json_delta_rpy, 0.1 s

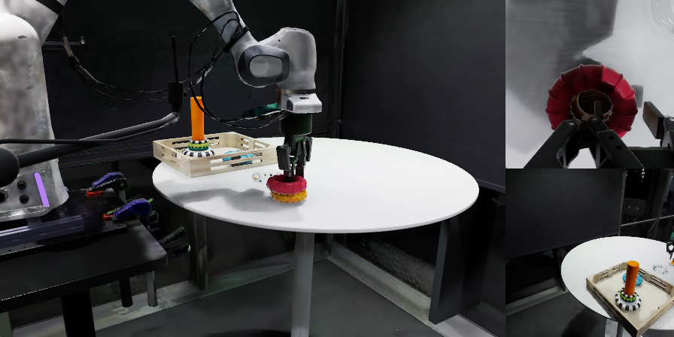R 565 -190 42, 0 0 -100, 89 46 0, 49. Camera -48 -1037 359, 49 83 -27, 86 -50 0

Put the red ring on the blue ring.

{"arm": {"grip": 0.51}}
